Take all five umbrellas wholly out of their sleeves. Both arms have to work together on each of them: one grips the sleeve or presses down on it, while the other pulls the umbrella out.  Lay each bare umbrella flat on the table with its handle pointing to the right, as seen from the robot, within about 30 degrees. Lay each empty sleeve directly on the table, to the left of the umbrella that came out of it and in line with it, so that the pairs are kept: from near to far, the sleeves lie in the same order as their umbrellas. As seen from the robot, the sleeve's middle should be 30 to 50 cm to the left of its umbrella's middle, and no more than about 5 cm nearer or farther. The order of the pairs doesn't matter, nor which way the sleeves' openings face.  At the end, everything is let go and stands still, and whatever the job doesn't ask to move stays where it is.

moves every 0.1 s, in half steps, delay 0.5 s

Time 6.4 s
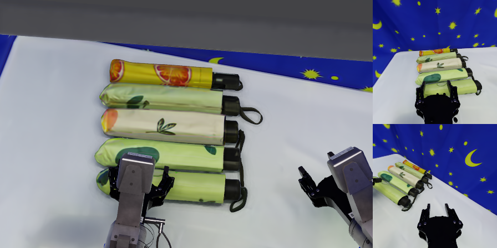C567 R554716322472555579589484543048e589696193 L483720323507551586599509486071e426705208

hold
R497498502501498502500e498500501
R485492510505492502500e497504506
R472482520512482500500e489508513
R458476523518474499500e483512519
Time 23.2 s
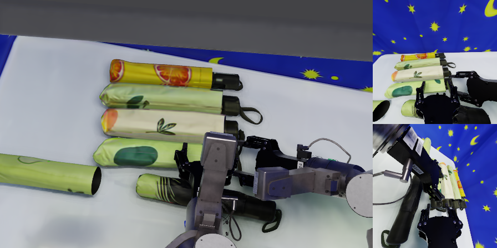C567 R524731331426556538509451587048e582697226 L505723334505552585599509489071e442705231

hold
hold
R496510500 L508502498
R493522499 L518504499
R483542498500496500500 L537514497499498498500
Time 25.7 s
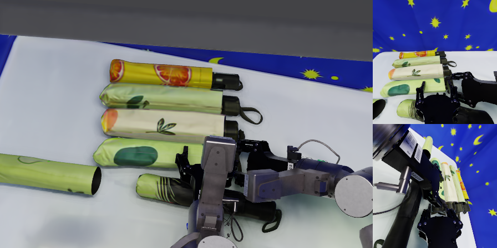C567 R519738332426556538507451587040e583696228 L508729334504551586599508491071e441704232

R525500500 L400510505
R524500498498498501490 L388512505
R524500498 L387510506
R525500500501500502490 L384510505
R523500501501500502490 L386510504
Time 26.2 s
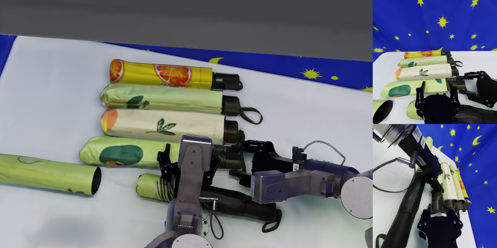C567 R522738332425555538507450586040e585696227 L496729335505551586599507490071e431704230

R523498501499500503490 L394510502
R525498500499498503490 L402510502
R526498497 L416510501
R524498498499500503490 L425512501
R528498489497504504490 L457502497
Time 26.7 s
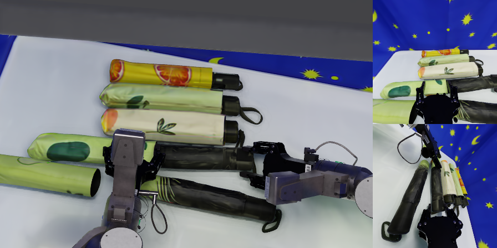C567 R527738331424554537507450586040e586695227 L470729338505551586599507490071e412700225

R533498482499508503490e529492470 L483490494
R539498471499512503490e536492453 L500476496
R539498463497512504490 L502462499
R530500467499508503490 L501462502
R521500479501506502490 L501468502
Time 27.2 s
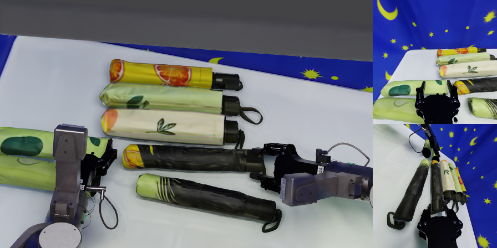C567 R532738330423552536508452587040e589694225 L451729339504551586599508491071e399694222

R510498490 L501482502
R505498497 L501492502
hold
hold
hold
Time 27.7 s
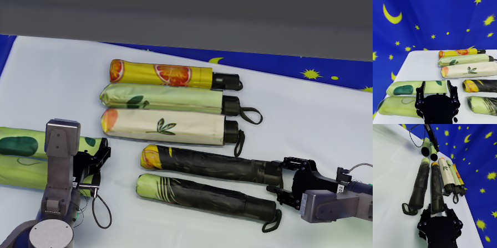C567 R539738323425550542517452586040e594693217 L451724338504552585599508491071e398693222

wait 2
R501498502500500500514 L515498503
R501498502500500500509 L531498506
R497488499500500500508 L567500513
R494480494 L596500520
R484456493 L624498525
R476438490 L632498527500500500500
R465448524494496497500 L635498528
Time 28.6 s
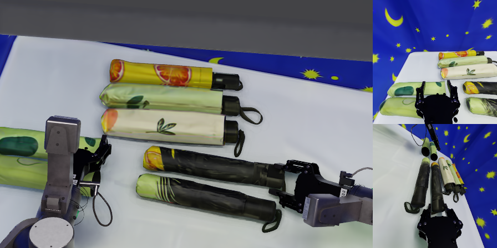C567 R540737323425550543517452586048e595692215 L454722339504552586599508491071e402695224

R461470558484492493500 L634498526
R458484590483492489500 L611498523
R461494602483492489500 L592498517501500502500
R464500588484492493500e467456621 L558498514
R472500573487494493500e474450601 L541500507
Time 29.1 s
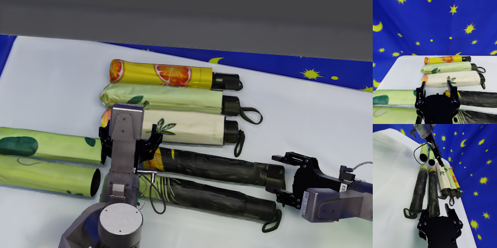C567 R536727323425552541517455588049e595691219 L481722345502552586599509492071e422701234

R486502549492496493500 L516500505
R487500530495496496500 L509502500
R492502511
R494502501 Le495496507
R496504497 Le495496507
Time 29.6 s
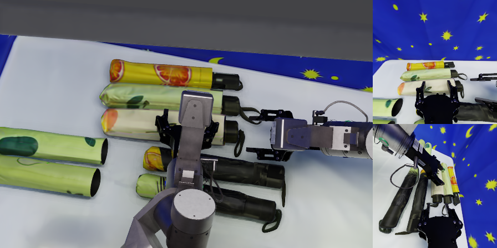C567 R528727344427563528508468594049e588686243 L500721350502551586599509492071e439701242

R496504497
R498504497
R498504497
hold
hold
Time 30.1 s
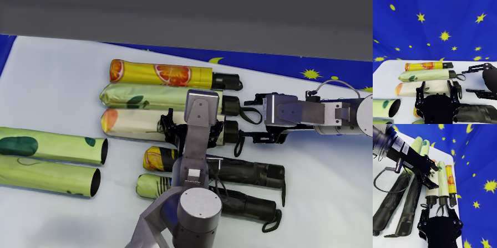C567 R527726348428564526507469595049e585682251 L501721349502551586599509492071e440701243

hold
hold
R497512499498502501500 L509500500
R495524498 L520500498498502501500
R490544494493504499500 L543504495498504501500
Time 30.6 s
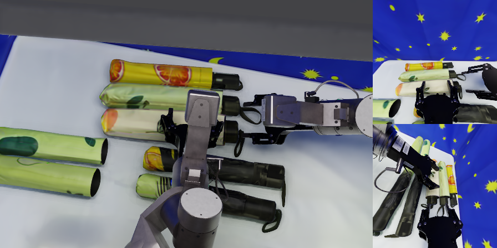C567 R527727347428565525506470595049e585682251 L501721349502551586599510492071e440701244

R486554492490504499500 L555510492500506500500
R478546494493504499500e496498505 L538524495
R476532497e497496506 L515534498
R484518500 L502530499e490496510
R486508503 L501520497e489496513
R490500503 L498506501
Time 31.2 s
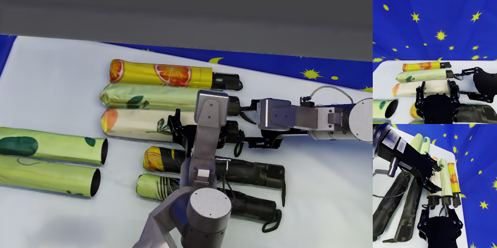C567 R525734346429566524508473596049e583683251 L508723349503552585599510490071e442700245

hold
hold
R504498503
R504500503
hold
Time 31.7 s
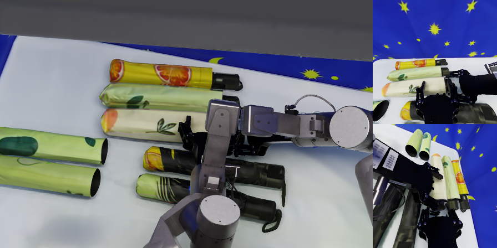C567 R520739346429566524509475596049e582683252 L509728348504552585599510489071e443700246

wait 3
R500500500500500500460 L502506499
R500500500500500500460 L502514499
R509498500498500501460 L485512502
R516498500498500501460 L469510501
R528498501500500500460 L437510503
R534498499 L418510504
R536498498493502499490e520480507 L398510506
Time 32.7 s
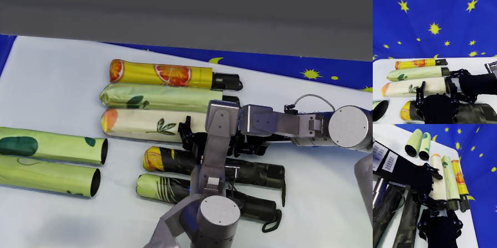C567 R520739346429566524509475596042e582683252 L509729349504551586599510489071e441700246

R536498498487502501490e516474516 L393512505
R537498500486500499490 L387512506
R537498500486500499490 L387512506
R534498499487500501490 L387512506
R531498499487500501490 L390512504
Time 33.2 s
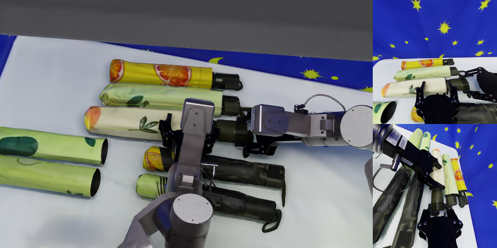C567 R526739346428566523510477597042e583681252 L496729350506551586599509488071e430700244

R529498495487500501490 L407512501
R528496493487500501490e503470521 L418512500
R531496483484504500490e519478505 L455502497
R543496474483506498490 L481492495
R544500464484508500490 L500478496
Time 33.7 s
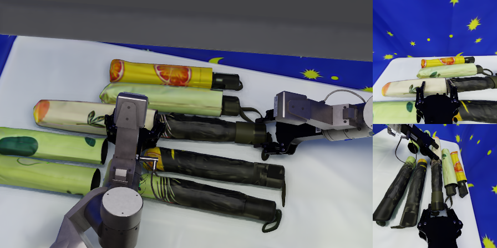C567 R535739345429569514509490599042e585676256 L471729353506551586599509488071e412697240

R538502461482510501490 L502462499
R526502469487506501490 L501462502
R516500480494504501490e528486489 L501468502
R506500490e520486496 L500484500
R506500494 L500490500
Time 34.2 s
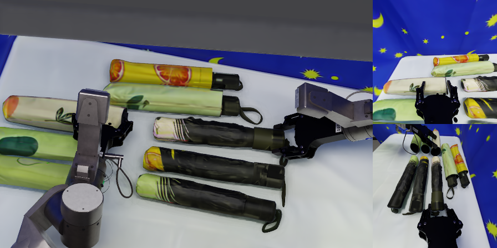C567 R544738340429570507514504599042e589672257 L460728353504552585599510489071e404694238

L500496500
L500496500
hold
hold
hold
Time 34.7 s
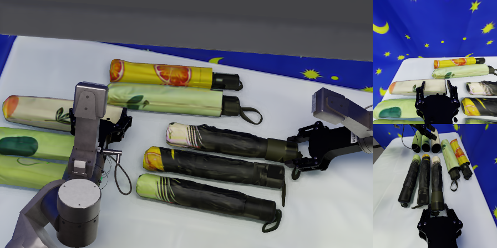C567 R548738335429570506517510598042e594671254 L460722353504552585599510489071e404693238

hold
hold
hold
R500500500500498500514 L511500503
R500500500500498500508 L524500505
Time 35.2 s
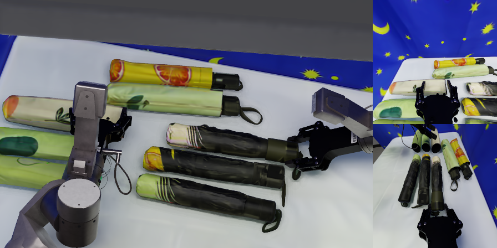C567 R548738335429570506517510598042e595671254 L460722353504552585599510489071e406694239

R497488502500500500506 L556502515497498499500
R492476502 L580502520
R483452511e516470507 L606500526495500498500
R475434521e514460517 L615502530495500498500
R468450545519496494500 L619498530495500498500
R458470564539492492500 L611500527
R448490570545490491500 L592498522497498499500
R442498578545490491500 L574500518
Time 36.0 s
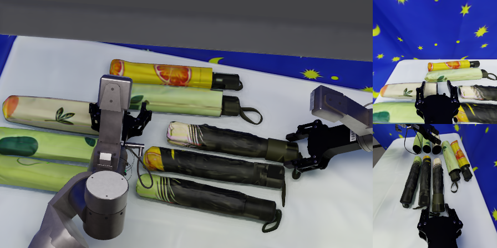C567 R545733336428569505518511598049e595670254 L474722356503554584599510490071e417696245

R450502567537492493500 L551500513498500501500
R459502555531494494500 L532500508
R476502536520496496500 L514500504
R482500521512498498500 L505500502
R495500512 Le493492513
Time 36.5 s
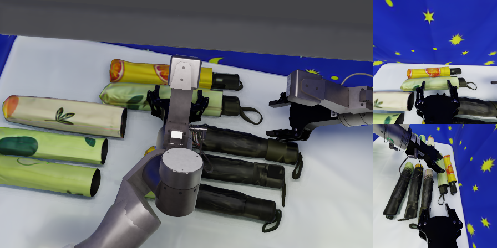C567 R535726352432570523512479597049e594666257 L498722362502557582599509491071e437695254

Le493492513
hold
hold
hold
hold
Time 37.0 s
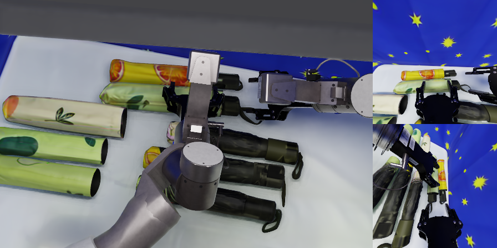C567 R529726360434567533509463592049e589667261 L502722363503557582599508491071e442694257

hold
hold
hold
hold
hold
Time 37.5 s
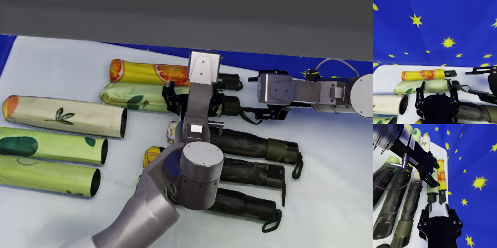C567 R529727360434567533508463592049e589667261 L502722363502557582599509491071e442693258

R496512500 L509502500
R488524500496500500500 L518502499
R480544497494500501500 L537506497497502499500
R476554497494502501500 L549512498
R471546498 L535524497
R470534499 L515534498e494492510
R473518501 L502530499e484492513
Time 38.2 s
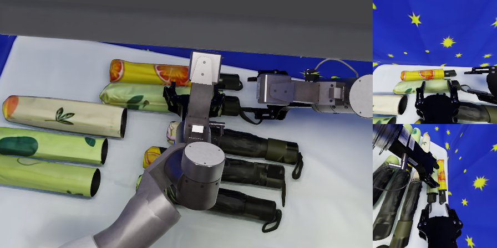C567 R529729360434567533508464593049e587668261 L504723363502557582599509491071e443693258

R481510499 L497516502
R491504500 L500504500
hold
hold
hold
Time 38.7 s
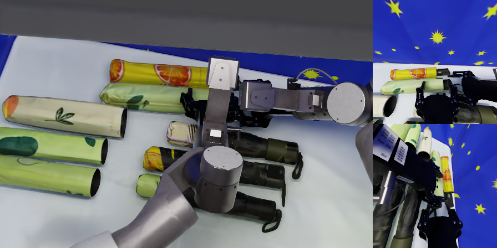C567 R522738361434568531509466594049e580670264 L510729363503558581599508490071e447691260

hold
R500500500498500501460 L500506500
R500500500498500501460 L500514500
R508500498498500501462 L482514501
R517500497500500500462 L467512502
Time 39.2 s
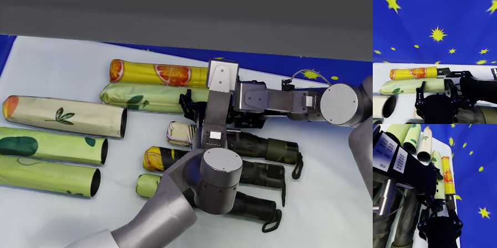C567 R521738361434568531509466594049e579670264 L510729363503558581599509490071e446691261

R530498497497500499462 L440512503e441502501
R539500497 L422510504e427502500
R547500499496500500490 L396510510
R547502499493502499490 L388512509
R546500500491502500490 L386512509
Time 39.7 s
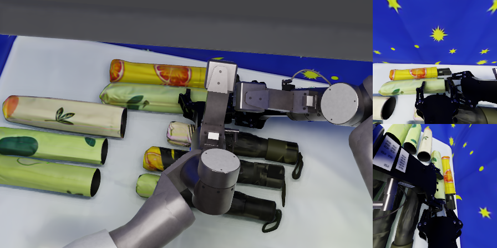C567 R522738360433568531509467594038e579670264 L508730364503557582599509490071e442691260

R543500499491502500490 L383512508
R545498498493502499490 L388512508
R542498497494502501490 L390512508
R541498496494502501490 L404512505
R542498493492502502490 L415514504e453494473
